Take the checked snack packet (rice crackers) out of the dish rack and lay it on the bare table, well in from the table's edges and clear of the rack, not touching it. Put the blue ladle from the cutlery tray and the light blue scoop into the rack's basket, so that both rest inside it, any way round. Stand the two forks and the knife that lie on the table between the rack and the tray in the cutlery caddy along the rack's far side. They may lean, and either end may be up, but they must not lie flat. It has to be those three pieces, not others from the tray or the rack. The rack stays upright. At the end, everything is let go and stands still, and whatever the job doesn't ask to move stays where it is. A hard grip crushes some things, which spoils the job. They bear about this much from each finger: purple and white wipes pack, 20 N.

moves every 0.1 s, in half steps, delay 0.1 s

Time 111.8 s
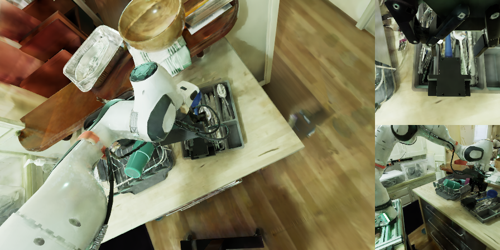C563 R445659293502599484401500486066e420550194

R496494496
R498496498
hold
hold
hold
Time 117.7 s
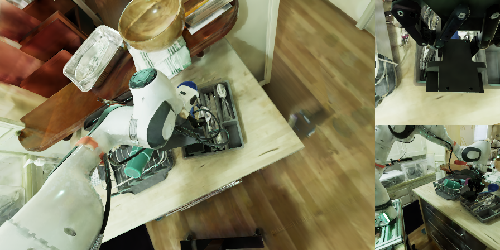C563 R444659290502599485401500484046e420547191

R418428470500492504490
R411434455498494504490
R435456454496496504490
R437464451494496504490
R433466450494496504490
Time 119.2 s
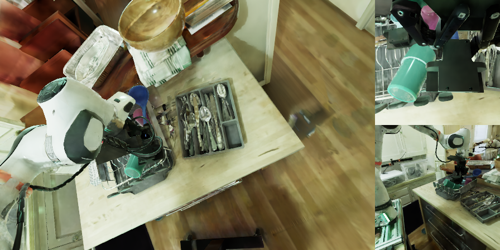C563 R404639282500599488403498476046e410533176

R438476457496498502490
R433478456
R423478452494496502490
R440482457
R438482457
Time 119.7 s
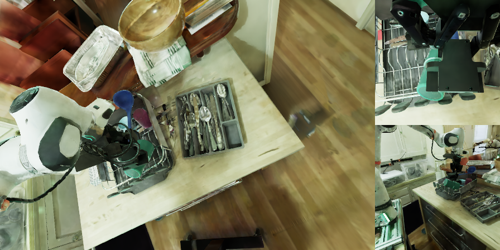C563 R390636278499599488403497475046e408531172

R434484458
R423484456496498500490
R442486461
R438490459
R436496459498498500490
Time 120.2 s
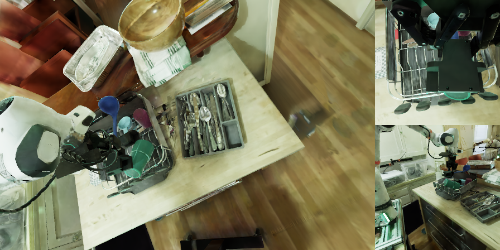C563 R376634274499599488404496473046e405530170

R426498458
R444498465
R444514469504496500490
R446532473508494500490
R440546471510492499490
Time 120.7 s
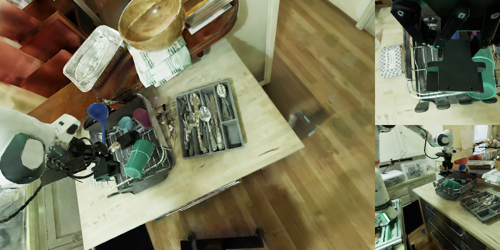C563 R363635269499599489404496472046e402530169

R457566474514484501490
R475582483518478501490
R495586490518476503490
R507582490510480501490
R509572489504486502490
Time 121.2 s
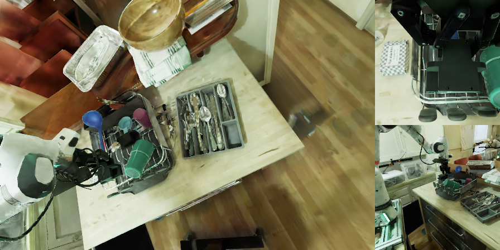C563 R355648267500600499407500463046e400530168

R508560494502490502490
R506546498502492502490
R506540498496492498490
R506534496492494496490
R504532498490494497490
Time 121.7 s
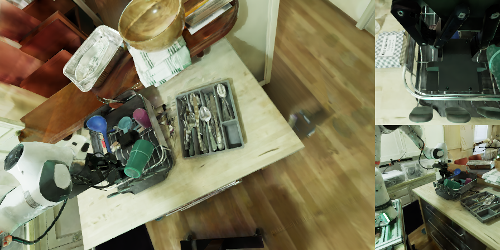C563 R356657265500600501409500459046e398532171

R504528500488494497490
R502524504488494497490
R500522506482496493490
R499520510477496491490
R499514512482496493490
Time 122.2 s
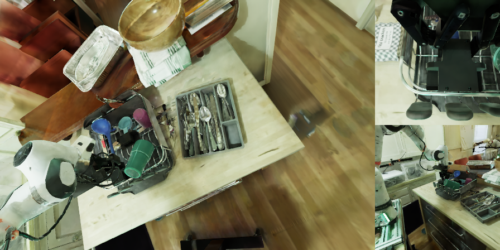C563 R357662264503600495409501459046e397534174

R497510514488496497490
R497508512492496498490
R497506512494496500516
R497506512494496500516
R497506512494496500516
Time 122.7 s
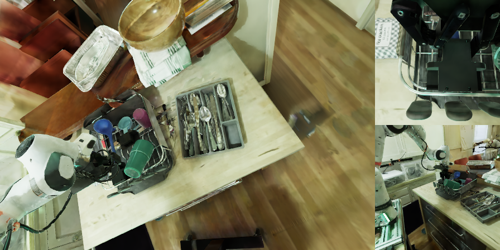C563 R357663264505599490409501459048e396536176

R498508508494496500511
R502506500
R504504496
R502500494
R500496494
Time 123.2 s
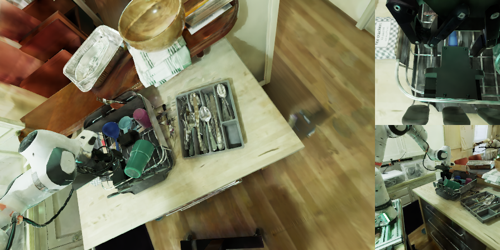C563 R357664266506599488410500457062e395539179

R498496494
R498496494
R500496494
R500496496
R502496496
R502496496
R500496496
R500496494
R500498494
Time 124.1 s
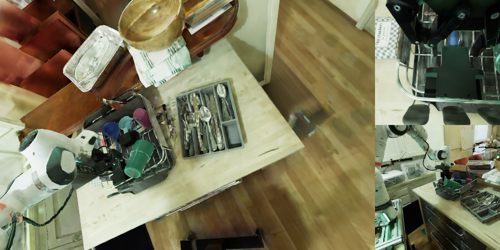C563 R357664266505599488410500457062e395539179

R502498494
R502500494
R502502494
R502502496
hold
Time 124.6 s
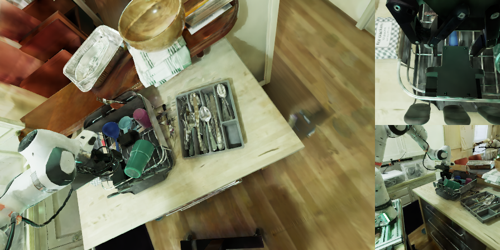C563 R357663266505599487410499457062e396538178

hold
hold
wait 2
R498476506
R496450508
R507436522504488502500
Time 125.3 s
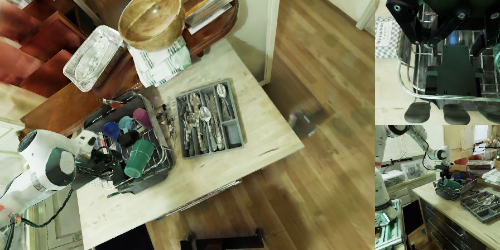C563 R357663265505599488410499457062e396538178

R518432533506476504500
R537446552506464506470
R554464565506458506470
R547482555504468502472
R548490563506466504481
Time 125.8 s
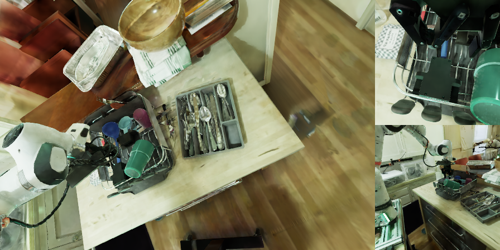C563 R362652272503600493419498442046e399534175

R546490570508462504490
R536492566508466504500
R540494576508466504500
R543496584510462505500
R536502580508466506500
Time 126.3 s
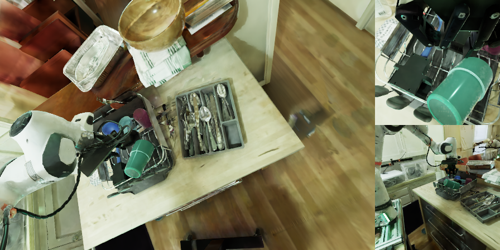C563 R371648279501600497433498425031e403535177

R541504586510464505500
R543506592510462507500
R535508584508468506500
R539508588508466508500
R541508594509462510500
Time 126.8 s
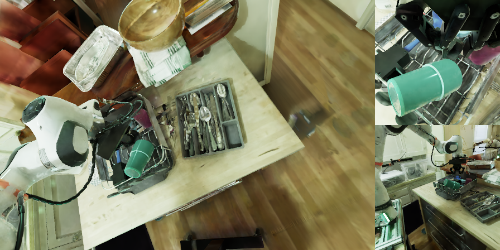C563 R381647290498600501452500412031e408537180

R533508584508468508500
R539512590509466510500
R541514594511462509500
R531514582508468508500
R537520586508464508500
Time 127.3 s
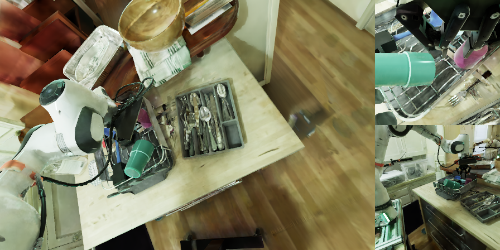C563 R390646301493600505474503404031e412541186

R539524590509460510500
R528522577507468510500
R530532578507466510500
R530540578507460510500
R526556581509454512500
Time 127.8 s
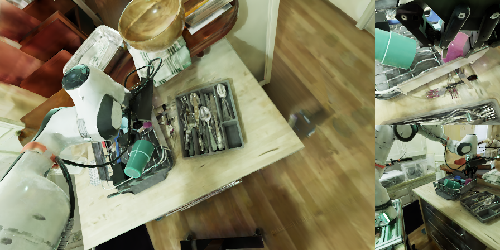C563 R398647312487599509497509400031e417548192

R523570581509450512500
R512588571509452512500
R499594560507456512500
R493586550507464512500
R488576541505472510500
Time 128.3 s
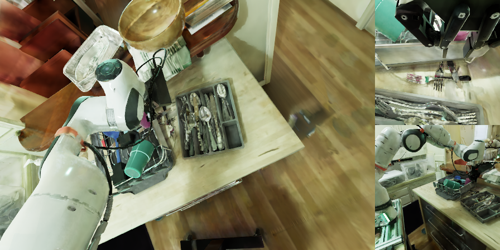C563 R401659321480597509526515405031e422560200

R490564535504478508500
R492554529504482506500
R493546524504486506500
R497540522504488504500
R499536522502492504500
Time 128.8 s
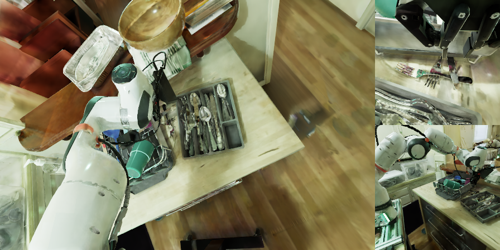C563 R398668324475596508539518410031e424569204

R501536522502492504500
R501536520502494504500
R501538518502494504500
R503536516502494502500
R503530516
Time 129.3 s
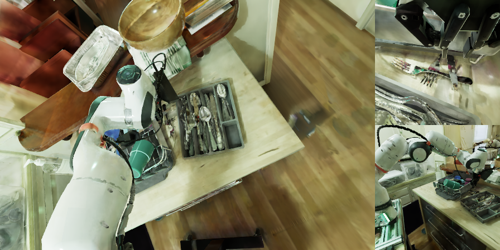C563 R397671325473596508544520412031e424572205

R505524516
R507520516
R507518516
R507516514
R505512510
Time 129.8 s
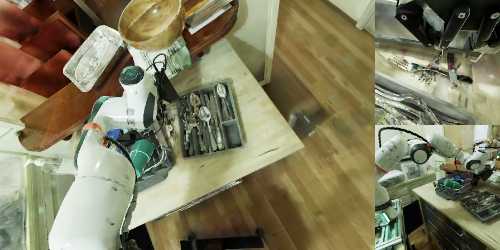C563 R397673326472596508545520413031e424575206

R504508506
hold
hold
R502496496
R500496494
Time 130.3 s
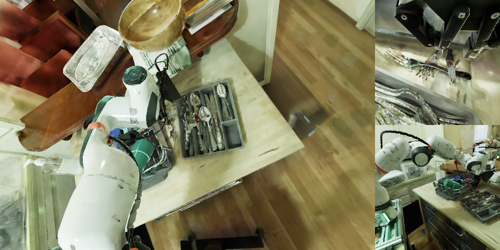C563 R398675328472596509545521413031e424578207

R500498494
R500498494
R502498496
R502498496
R502498496
R502498496
R496514498498502502500
R490528501
R488536503496502504500
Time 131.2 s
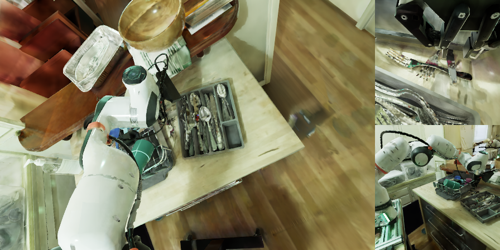C563 R398675327472596508545520413031e424578207

R484542505
R485542511
R485536513500502504500
R485532515
R487524515
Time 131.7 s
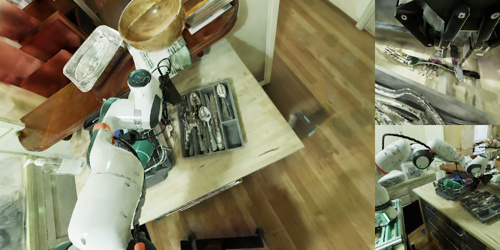C563 R397681326471595506545519413031e424581208

R485522515
R485522515
R485524515
R487520515
R489516515
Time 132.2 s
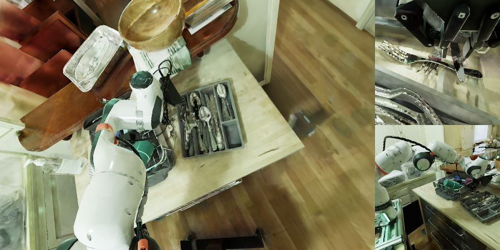C563 R396684326470595506544519412031e424584209

R491512513
R493510512
R493508512
R493510512
R493510510
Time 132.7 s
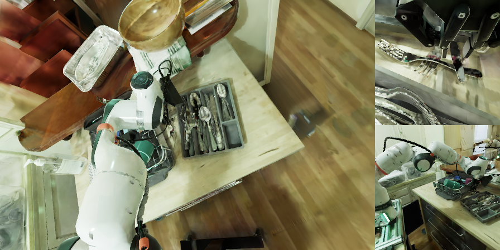C563 R395684327470595506544520413031e423585209

R496508506
R498504504
R502500504
R504498504
hold
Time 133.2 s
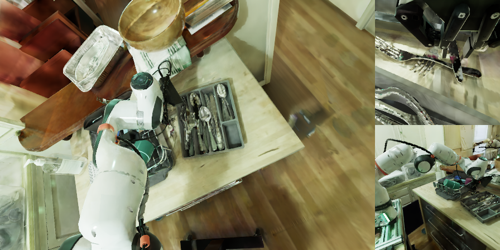C563 R394685328470595507544520413031e422587209

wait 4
R498504498
R498510498
R496514498
R494516500
R494516502
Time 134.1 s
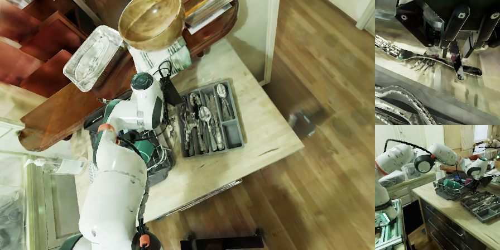C563 R394686328470595506544520412031e422588209

R494514504
R494514506
R494514506
R496510508
R498508506
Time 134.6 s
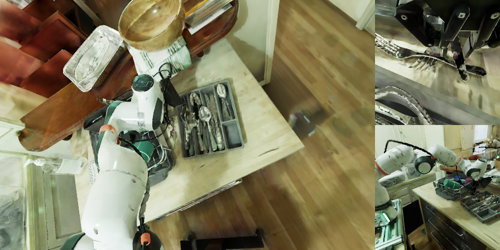C563 R393689327470595506544519412031e422589209

R498508506
R498508504
R500508504
R500508504
R500508504
R500508502
R500508500
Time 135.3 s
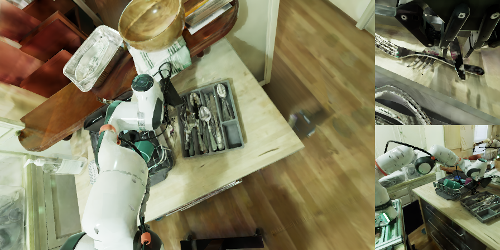C563 R393689328470595507544520412031e421590210

R498508500
R498508500
R498508498
R500508498
R500508498
R500508498
R500506498500498502483
R498502498500498502483
R500498496500498500485
R500486496502498498494
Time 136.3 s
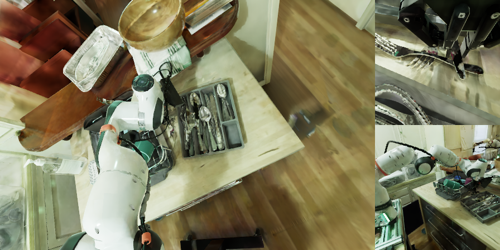C563 R393689328470595507544520412020e421590210

R500486496502498498494
R500486494502498498494
R499486490
R501486488
R501486488
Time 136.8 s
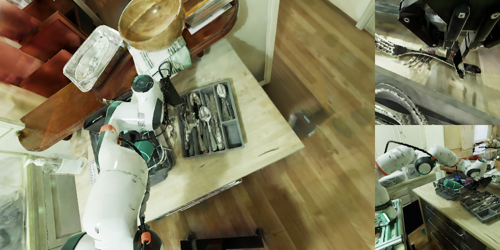C563 R393689330470595509543522413020e421590210

R501486486
R501486486
R501488486
R503488488
R504488492
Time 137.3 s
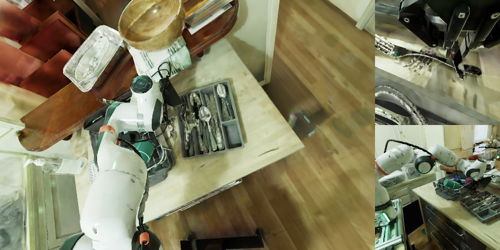C563 R393688329471595509544522413020e421589209

R504490496
R504494498
hold
hold
hold
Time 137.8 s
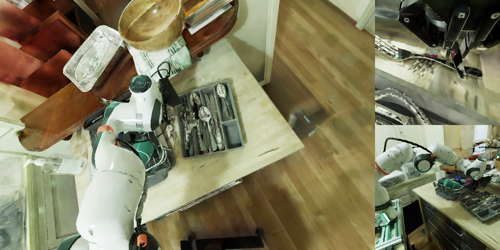C563 R393687328471595508544521413020e422587209

hold
R500500508
R501500514500500502490
R501498524504502502490
R502496534506504502490
R503494546510504501490
R505494558514506503490
R508494568516508505490
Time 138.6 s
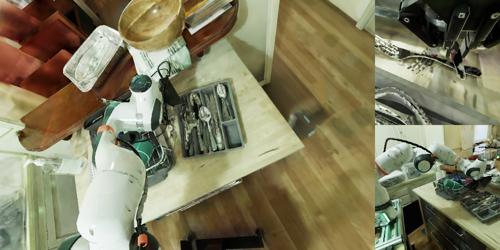C563 R394687329471595509544521413020e422587209

R510496574520510507490
R512496573523510509490
R514498571523508511490
R509500558517506509490
R509502552517506509490
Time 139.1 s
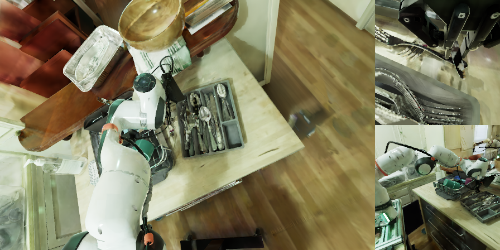C563 R397686336470594517541529414020e422591210

R507502548514506507490
R506502544514506507490
R506502540514504507490
R508502540514504507490
R510500539514504505490
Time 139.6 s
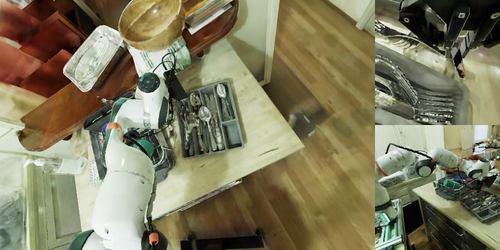C563 R399685339469593521541533415020e423593210

R512498539512504505490
R510500537512504505490
R506500534510504505490
R504502530510504505490
R500502528508504506490
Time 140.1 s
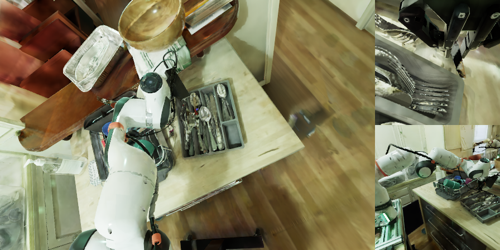C563 R401685341470592524541536416020e424594210

R499502526508504506490
R499502526508504506490
R497504522506504506490
R497502518504504504490
R499498516
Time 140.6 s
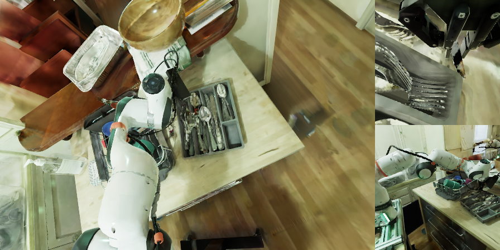C563 R401685343468591526539538416020e424597210

R499494512
R496492506
R494492502
R496494498
R500498496
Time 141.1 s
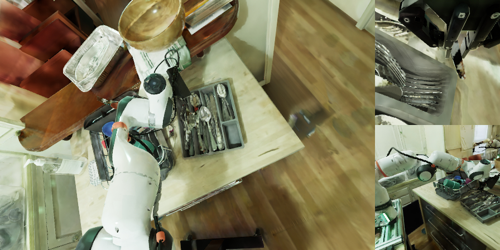C563 R401685345468590529538540417020e423600210

R502500494
R502500494
R502500494
R502500494
R502500494
R502500494
R502498496
R502498496
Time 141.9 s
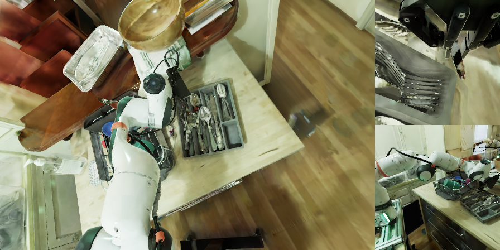C563 R401685345468590528538540417020e423600210

R500496498
R500496498
R500496498
hold
hold
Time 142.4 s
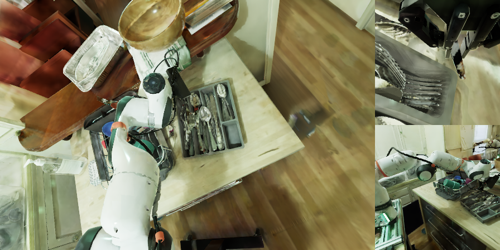C563 R401685345468590528538539416020e423599210

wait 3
R506500502502498500490
R512500507506498498490
R521496513508498498490
R527492517510498495490
R531488522514496493490
R533486524516494493490
